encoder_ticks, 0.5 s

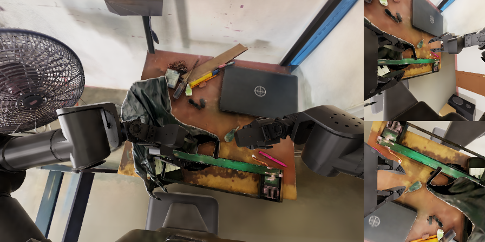R joints 51 -121 -45 -133 -31 39 50, 372 -203 81, 5 13 -99, 94 32 9, 39. L joints -67 61 -61 -142 61 55 -33, 290 13 149, -7 -70 -71, -99 10 0, 62. Camera 212 34 717, 31 3 -95, 10 -100 0
2634,668,1541,537,1690,2492,2616,39,1285,2737,1351,438,2737,2673,1670,62

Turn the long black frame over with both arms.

2545,921,1590,472,1650,2652,2653,34,1323,2453,1343,505,2808,2833,1895,62
